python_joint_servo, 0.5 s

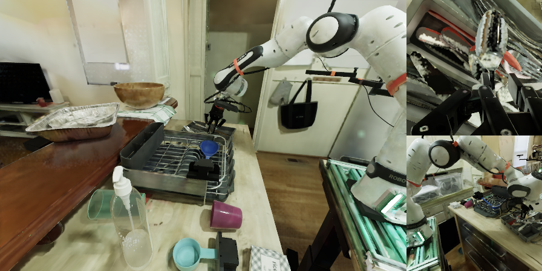R joints -29 48 9 -86 21 132 16, 692 -205 67, 16 34 -93, 78 52 33, 25. Camera 385 610 458, 36 -82 -44, -91 -41 3
arm.servo_j([-0.509, 0.830, 0.151, -1.493, 0.366, 2.305, 0.284])
arm.gripper.move(0.025)

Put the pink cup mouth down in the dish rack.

arm.servo_j([-0.491, 0.718, 0.149, -1.542, 0.337, 2.245, 0.272])
arm.gripper.move(0.066)
